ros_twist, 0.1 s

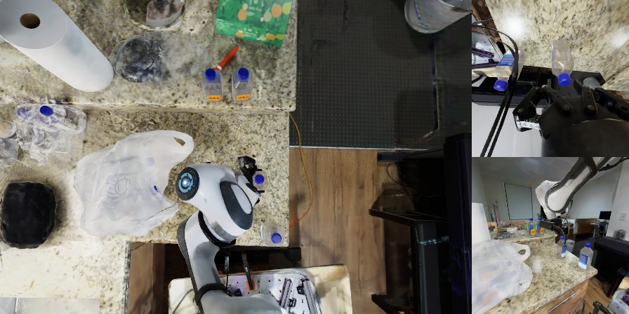R 471 -19 184, -1 -51 -86, 100 0 -2, 60. Camera 449 68 1091, 11 -3 -99, -9 -100 2

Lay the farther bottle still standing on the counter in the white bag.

twist: {linear: {x: 0.001, y: -0.003, z: -0.008}, angular: {x: 0.00, y: 0.00, z: 0.00}}
gripper: {position: 0.060}
